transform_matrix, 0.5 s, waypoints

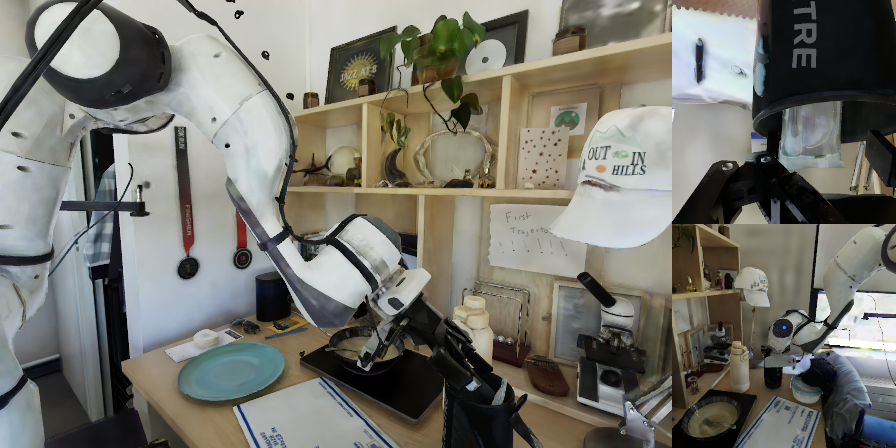R 584 -347 188, 34 -70 -63, 90 43 0, 66. Camera 88 -553 497, 65 75 -12, 76 -66 0
matrix: -0.272 0.902 0.335 0.584 0.564 0.431 -0.704 -0.347 -0.780 -0.002 -0.626 0.188; gripper: 0.066

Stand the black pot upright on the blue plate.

matrix: -0.397 0.858 0.326 0.581 0.642 0.513 -0.570 -0.306 -0.656 -0.017 -0.755 0.226; gripper: 0.036
